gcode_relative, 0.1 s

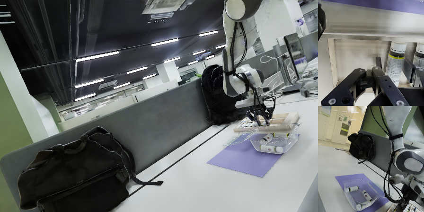R 542 -283 19, -1 0 -100, 100 8 -1, 34. Camera 60 579 377, 86 -51 -5, -49 -79 -38

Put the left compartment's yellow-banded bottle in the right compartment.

G91 G1 X0.0 Y0.4 Z0.4 A0.0 B0.0 C0.0 S29.9
